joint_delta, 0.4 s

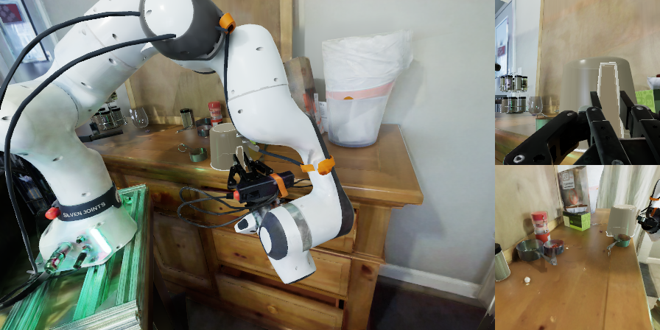R joints -15 58 -19 -112 66 46 5, 383 24 55, -4 90 43, 100 5 -2, 22. Camera 223 -579 347, 26 85 -45, 94 -33 -10

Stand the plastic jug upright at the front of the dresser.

R506483498484498507493478
